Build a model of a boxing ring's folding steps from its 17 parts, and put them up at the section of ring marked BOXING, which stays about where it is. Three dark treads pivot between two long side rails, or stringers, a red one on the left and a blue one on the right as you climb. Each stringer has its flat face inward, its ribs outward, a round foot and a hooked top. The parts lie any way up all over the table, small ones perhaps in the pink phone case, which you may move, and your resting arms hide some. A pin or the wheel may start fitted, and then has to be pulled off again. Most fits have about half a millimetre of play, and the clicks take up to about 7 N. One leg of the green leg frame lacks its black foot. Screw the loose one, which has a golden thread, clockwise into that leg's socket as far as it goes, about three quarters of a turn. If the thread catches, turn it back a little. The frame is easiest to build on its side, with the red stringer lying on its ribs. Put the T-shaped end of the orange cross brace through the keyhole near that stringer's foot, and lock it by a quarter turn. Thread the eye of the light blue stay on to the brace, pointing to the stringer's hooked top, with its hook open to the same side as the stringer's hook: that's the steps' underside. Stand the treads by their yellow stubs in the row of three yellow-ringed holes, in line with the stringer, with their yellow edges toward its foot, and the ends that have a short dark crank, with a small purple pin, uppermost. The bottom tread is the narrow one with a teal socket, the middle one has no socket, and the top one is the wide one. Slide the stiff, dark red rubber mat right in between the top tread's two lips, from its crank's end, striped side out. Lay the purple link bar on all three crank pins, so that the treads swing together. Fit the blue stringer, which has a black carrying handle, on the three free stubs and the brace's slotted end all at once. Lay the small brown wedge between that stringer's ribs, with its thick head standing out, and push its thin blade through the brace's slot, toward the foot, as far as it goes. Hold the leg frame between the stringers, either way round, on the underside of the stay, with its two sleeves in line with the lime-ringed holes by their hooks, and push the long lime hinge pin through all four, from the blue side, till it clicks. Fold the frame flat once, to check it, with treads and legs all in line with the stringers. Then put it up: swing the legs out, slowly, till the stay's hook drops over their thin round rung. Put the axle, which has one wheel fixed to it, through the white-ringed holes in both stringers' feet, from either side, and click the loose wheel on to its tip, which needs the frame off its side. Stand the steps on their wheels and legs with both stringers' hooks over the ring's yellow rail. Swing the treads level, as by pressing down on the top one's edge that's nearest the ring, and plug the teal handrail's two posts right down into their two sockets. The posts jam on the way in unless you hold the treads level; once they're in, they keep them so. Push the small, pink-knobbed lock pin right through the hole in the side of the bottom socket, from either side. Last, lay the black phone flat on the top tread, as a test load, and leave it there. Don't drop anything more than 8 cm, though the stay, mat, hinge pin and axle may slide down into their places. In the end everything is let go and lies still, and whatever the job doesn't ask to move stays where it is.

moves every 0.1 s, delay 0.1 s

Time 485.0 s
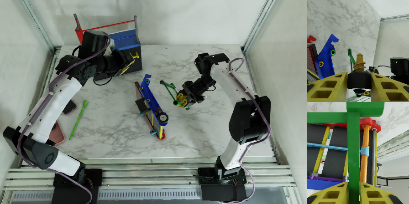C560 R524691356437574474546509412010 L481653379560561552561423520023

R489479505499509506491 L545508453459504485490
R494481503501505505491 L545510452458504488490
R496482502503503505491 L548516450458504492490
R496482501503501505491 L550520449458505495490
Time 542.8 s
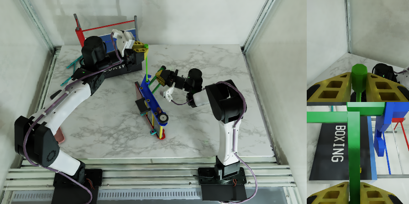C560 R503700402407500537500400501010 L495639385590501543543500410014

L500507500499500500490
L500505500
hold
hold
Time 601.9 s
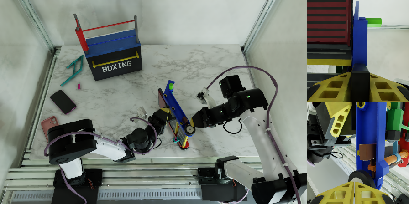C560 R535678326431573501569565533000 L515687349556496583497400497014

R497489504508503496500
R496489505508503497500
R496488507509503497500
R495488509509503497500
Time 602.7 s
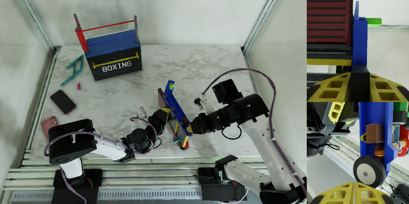C560 R534678321439579501575558533000 L515687349556496583497400497014

R495487517510502502500
R495487517510501503500
R495490515508501503500
R497493511506501502500
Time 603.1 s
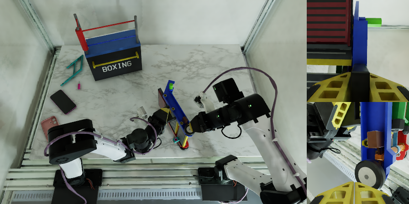C560 R534676323438579505575557535000 L515687349556496583497400497014

R498496507503501501500
R499498504
hold
hold
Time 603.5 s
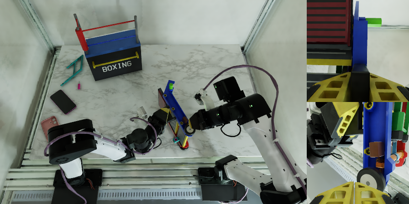C560 R533674325437577508574556537000 L515687349556496583497400497014

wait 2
R499504502501500500500
R498508504502500501500
R499513502
R500519498
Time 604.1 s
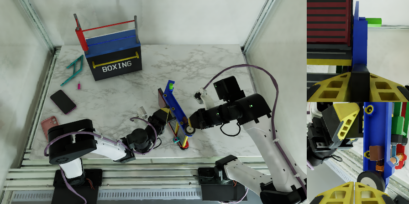C560 R533674326437577510574556538000 L515687349556496583497400497014

R501520495498499499500
R501517496
R501515497
R501515497
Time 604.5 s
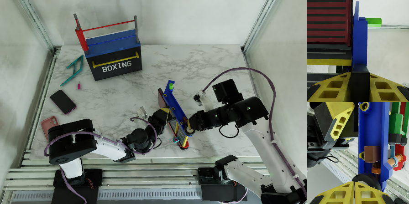C560 R533678326437577510574556538000 L515687349556496583497400497014

R501515496
R501514496
R502515495
R502515494498500499500
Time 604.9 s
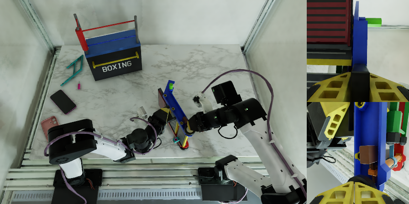C560 R533680326437577510574556538000 L515687349556496583497400497014

R502515493497499499500
R502515493496499498500
R502515493495499498500
R502515493495500498500
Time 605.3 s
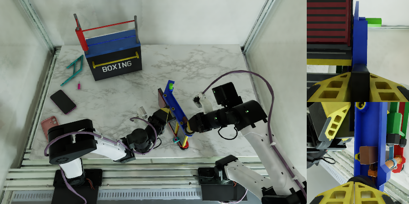C560 R533680326436576512573556539000 L514687349556496583497400497014

R502515493495499498500
R502514493495499498500
R502511493496499498500
R503510493496500498500
R503510493495500498500
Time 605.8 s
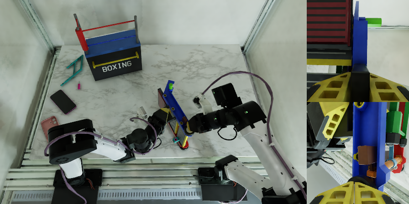C560 R532682326436576512573556539000 L514687349555496583498400497014

R503510493495500497500
R503509493495500497500
R503508493495500497500
R503509493495500497500
R503509493494500497500
R503508493494500497500
R503509493494500497500
R503508493495500497500
R503508493495500497500
R505503487492498496500
R507498480489497495500
R508490476490493496500 L500504500500500502490
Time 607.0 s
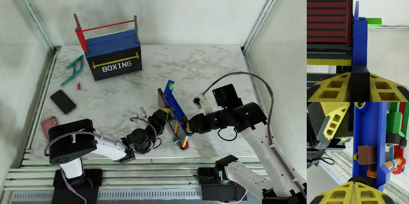C560 R532682326435575513573556540000 L514687349555496583498400497014

R509483471492488496500 L500508501499499504490
R514476474495488498500 L500504501499499504490
R516470480497490501500 L500501502499499504490
R515468497501497503500 L500499501499500504490
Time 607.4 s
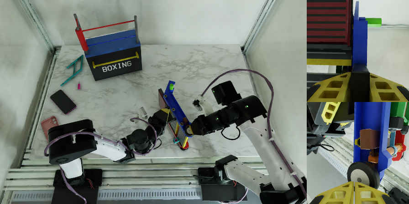C560 R535681322440580501574555540000 L515687348556496583498400497014

R510471505502500504500 L500497501499500503490
R506475507503502504500 L500495501499500503490
R504478508503503505500 L500494501499500503490
R502479508504503505500 L500494501499499503490
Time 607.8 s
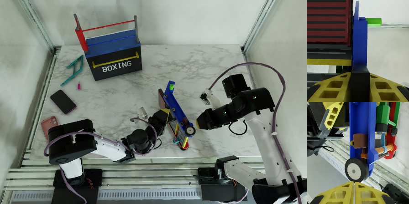C560 R540675325440580504575554538000 L515687348556497583498400497014

R500480506503502505500 L500494502499499503490
R498482502503500504500 L500490501
R497484499502499504500 L500487502500500501490
R497485498502499504500 L500485501
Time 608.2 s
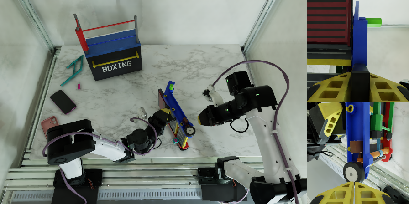C560 R541673328440580507576554536000 L515687348556497583499400497014

R497485497502499504500 L501482501500500498490
R497485498502499504500 L500479502
R497488498502499504500 L500479502501499497490
R498493498 L501480502501499497490
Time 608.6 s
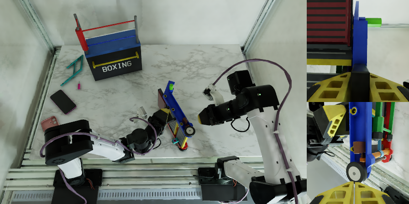C560 R541671327439578508575555537000 L514687348556498583500400498014

R499498498 L501480502501500496490
L501480502501500496490
L501480502501500496490
L501480502501499496490
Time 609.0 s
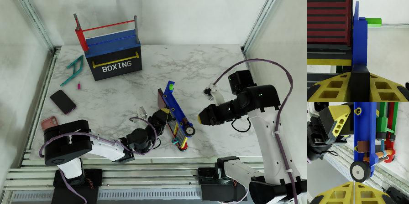C560 R540670327437577508574557537000 L514687348556498583500400498014

L501481502501499496490
L501484502501499497490
L500491501
hold
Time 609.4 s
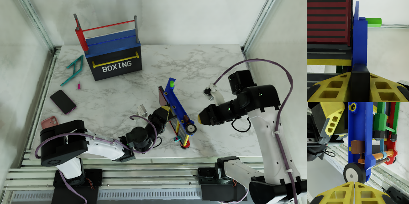C560 R540670327437577508574557537000 L515681348556495583496400497014

L500505501
L500506501
L500504500
L500502500
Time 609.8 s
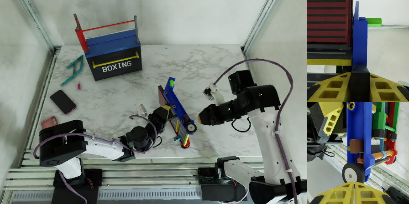C560 R540670327437577508574557537000 L515681348556496583497400497014

L500502500
L501502500
L501502500
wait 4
R505498512500506500540 L498492499504501501490
R511496524501511501540 L495483497508501501490
R515495533501514502540 L492475497512501502490
R515495538500514503540 L489467497514500502490
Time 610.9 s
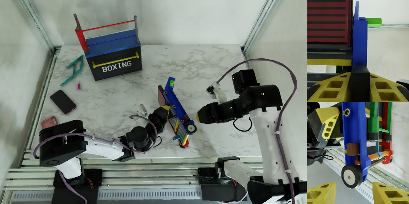C560 R543669330437577513576556532043 L515681348556496583501400494014

R513495541501512504540 L486464497515501502490
R512493542503512505527 L486463496515501503490
R512492543504511505511 L487469496514502505490
R513492544504510506500 L489477495513503508490
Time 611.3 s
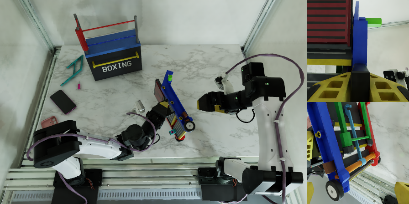C560 R548668340438576521579558521090 L512673349554489584506402483014

R513492545504509506500 L491484496511503511490
R513493546504509506500 L493490496510504514490
R512493545505508506500 L495496496508503517490
R512493546505507506500 L497501497507503519490
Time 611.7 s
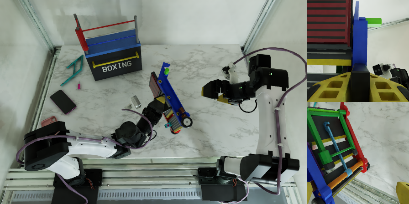C560 R553666352438573529578561514092 L508666350552483584511404474014

R512494547505506506500 L499505498505503521490
R512495547505505506500 L500505499504502521490
R511496547506505506500 L500504500504502521490
R510496547506504506500 L501501501504501520490
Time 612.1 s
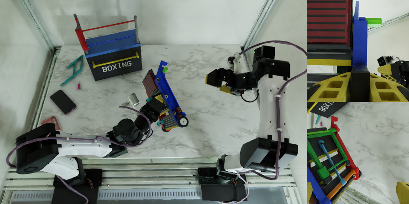C560 R558666364437569535576564511092 L506666351552489584526408471014

R509497548506503507500 L501497503503500518490
R509498549506503507500 L501495504503499517490
R508500549506502507500 L499495504502498517490
R506501549506501507500 L497496506502497517490
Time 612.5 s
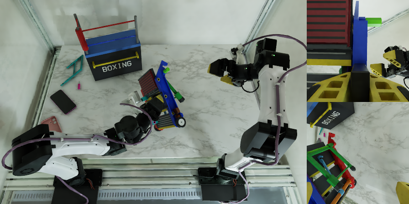C560 R561666376435565539574567511092 L506667352552496585540413471014

R503501550506500507500 L494499507502496518490
R502503550506500507500 L492501509501495518490
R499505549506499507500 L491503510501493519490
R496506548506498507500 L490503510501493519490
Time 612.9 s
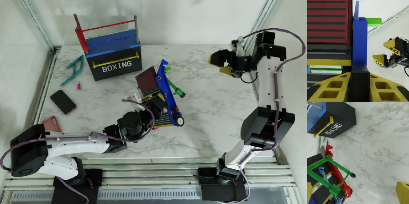C560 R563667389432560542570570513092 L506667354550502586552419472014

R492508547506496507500 L490503511501492518490
R490509547506496508500 L489505512500492519490
R484511545506494508500 L489507513500491519490
R480512543506494508500 L489510513499491521490
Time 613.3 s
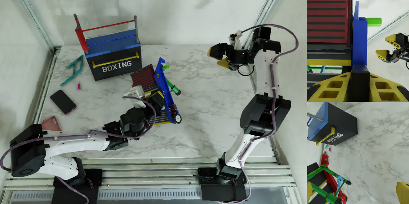C560 R563670401428555543566573517092 L505666357545508589561425476014

R477513541506493507500 L490515513498491522490
R475514540506493507500 L490519514497491523490
R473515538506492507500 L490524514497490524490
R471517536505492507500 L490528515496490525490
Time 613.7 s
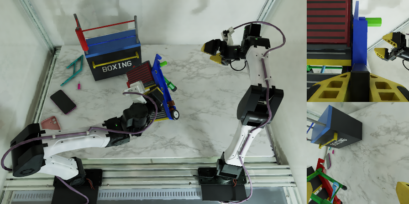C560 R557674412423549541561576523092 L504665360538512592569430480014

R468519533504491507500 L489529515495490526490
R466519530504491507500 L488528515495490526490
R464520527504491507500 L486527515495489526490
R462520524504491507500 L484528515494489526490
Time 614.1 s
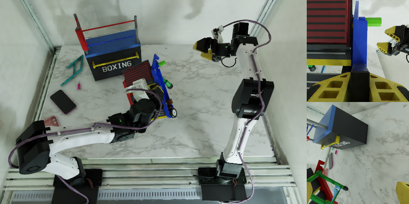C560 R549680420418544536555578530092 L503668364530519593577438487014

R461520522504490507500 L483529515494489527490
R460520520504490507500 L481530515493488527490
R459520517503490507500 L480531514493488527490
R459521514502490506500 L479532514493487527490
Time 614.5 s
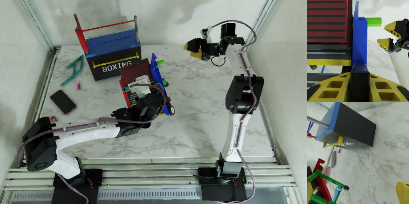C560 R540684424413540530549579536092 L503671368523525594584445494014

R458520511502490506500 L477533513492487527490
R457521509502490506500 L474533513492487528490
R456522505502490506500 L472532512492487528490
R456522505502490505500 L470532511493487528490
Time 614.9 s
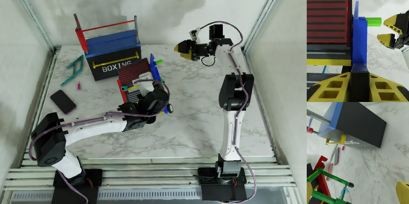C560 R528689427409536521542581542092 L503675373514533594589455503014

R456521502502490505500 L470531509493488528490
R456521501501490505500 L469531508493488528490
R457521498501490505500 L468530508493488529490
R460520498501491505500 L467529507493488529490
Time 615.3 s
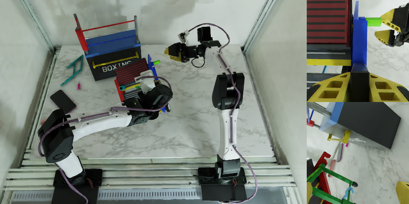C560 R516694426406533513535581546092 L501679377506538592592462510014

R470517499500493504500 L467525504494490527490
R474515499500494503500 L466525503494490528490
R477515500500494503500 L466524502494490528490
R477515498500495503500 L467524503494490528490
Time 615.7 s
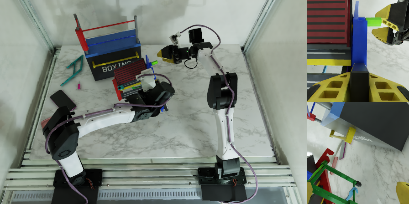C560 R508696425405531508530582549092 L500682380501542591593467514014

R481516497499495502500 L466525502494490528490
R485516498499496502500 L464525502494490529490
R490517500498497502500 L464525502494490529490
R492516500498498502500 L464524501494490530490
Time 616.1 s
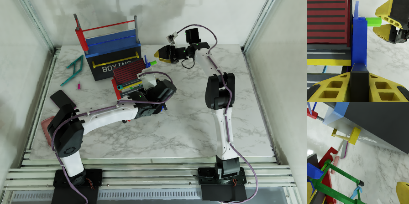C560 R505696424405530506528582551092 L499684382496544590594471518014

R492516501 L463523500494490530490
R492515501 L463522500494490530490
R493515500 L463521498495491530490
R494512499 L463519497496491529490
